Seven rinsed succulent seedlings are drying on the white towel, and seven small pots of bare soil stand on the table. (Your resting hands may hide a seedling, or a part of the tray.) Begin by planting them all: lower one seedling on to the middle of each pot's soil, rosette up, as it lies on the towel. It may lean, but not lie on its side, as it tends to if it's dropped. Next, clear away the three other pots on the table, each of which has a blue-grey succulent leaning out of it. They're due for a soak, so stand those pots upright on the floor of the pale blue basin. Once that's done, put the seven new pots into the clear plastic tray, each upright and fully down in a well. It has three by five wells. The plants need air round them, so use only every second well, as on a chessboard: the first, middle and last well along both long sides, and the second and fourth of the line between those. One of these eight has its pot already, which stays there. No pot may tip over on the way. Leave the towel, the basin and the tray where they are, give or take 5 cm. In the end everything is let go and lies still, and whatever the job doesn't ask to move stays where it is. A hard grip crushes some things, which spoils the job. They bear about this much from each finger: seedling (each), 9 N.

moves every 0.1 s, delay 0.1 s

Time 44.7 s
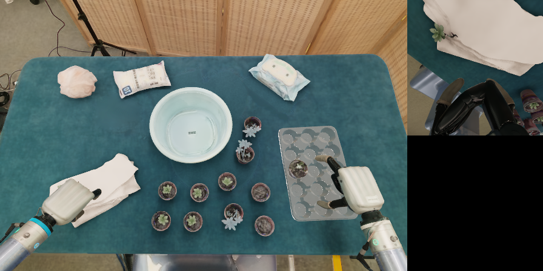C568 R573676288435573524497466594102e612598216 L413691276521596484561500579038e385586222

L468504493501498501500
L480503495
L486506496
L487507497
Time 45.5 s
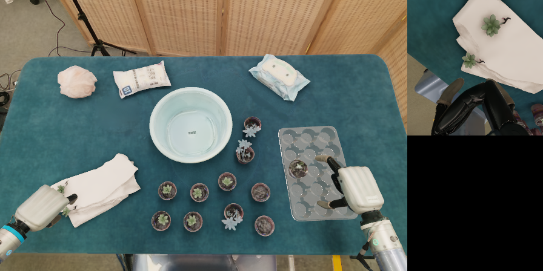C568 R573676288435573524497466594102e612598216 L397695273520597485560500580038e383590219

L493504498
L494504498499499500500
L494504498
L495503498
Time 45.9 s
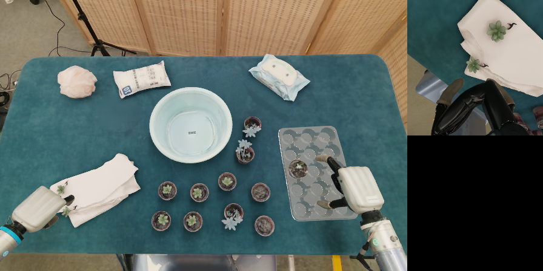C568 R573676288435573524497466594102e612598216 L394696273521597485559500581038e383592218

L497502498
hold
hold
hold
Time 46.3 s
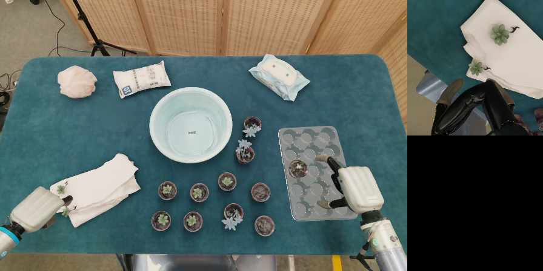C568 R573676288435573524497466594102e612598216 L393697272521597484559500581038e383593218

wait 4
L500507500
L499514500
L500518500
L500518500
L501513500
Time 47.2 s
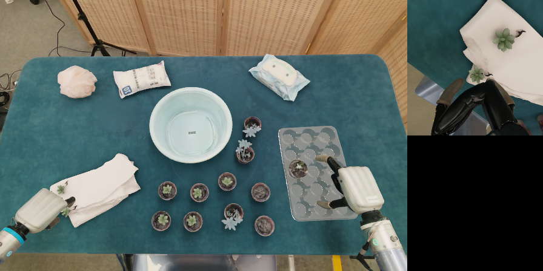C568 R573676288435573524497466594102e612598216 L393703272520597484559501581038e384598218

L501508500
L500503500501500500477
L500501500500500500477
L500500501500500500490
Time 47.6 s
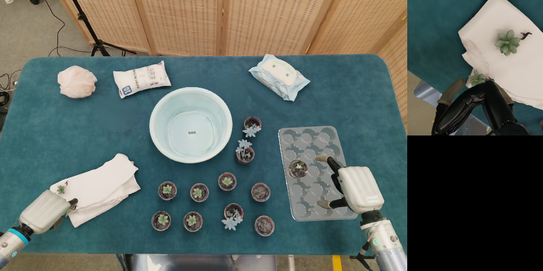C568 R573676288435573524497466594102e612598216 L393706272521597485559500581027e384602218

hold
hold
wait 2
L501489501
L503478501
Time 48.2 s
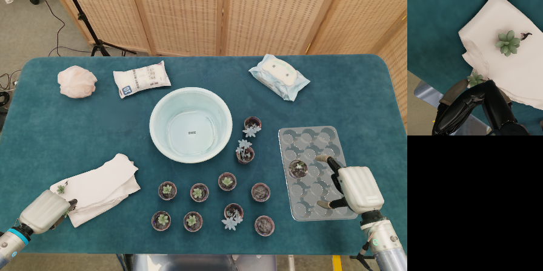C568 R573676288435573524497466594102e612598216 L394705272521597484559501581021e384599218

L515474503
L527476504500501500500
L535483504500502499500
L533489504500502500500
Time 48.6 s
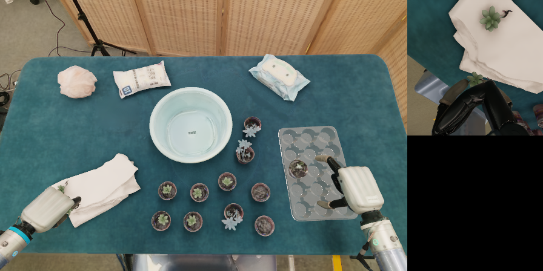C568 R573676288435573524497466594102e612598216 L401696273520597485560500580021e383591219

L535492503499502499500
L534493504
L535495505500502499500
L534496504
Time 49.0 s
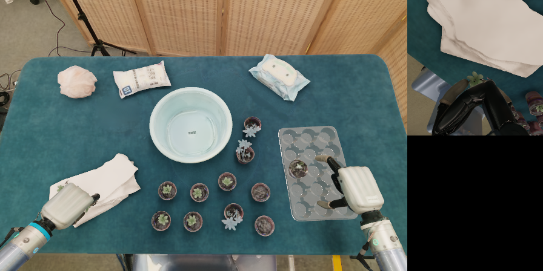C568 R573676288435573524497466594102e612598216 L415693274519597484563500577021e384587222

L535497504500502499500
L536498503499502499500
L536499503499502499500
L536499503499502499500
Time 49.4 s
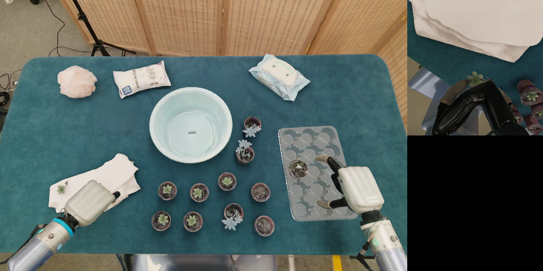C568 R573676288435573524497466594102e612598216 L431692276518597483567500575021e386589226

L537500502499502499500
L536499503
L536500503499502498500
L537499503
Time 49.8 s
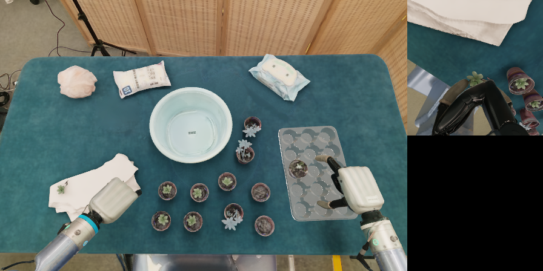C568 R573676288435573524497466594102e612598216 L444692277518597482569501573021e389592231

L536499503500502499500
L537499503500502499500
L536500504500502500500
L536499503499502499500
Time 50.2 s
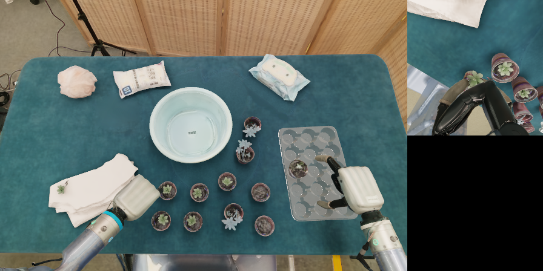C568 R573676288435573524497466594102e612598216 L459692279517597482571500570021e396596238

L535499502499502499500
L536500503500502499500
L537500502499502499500
L535499503500502500500
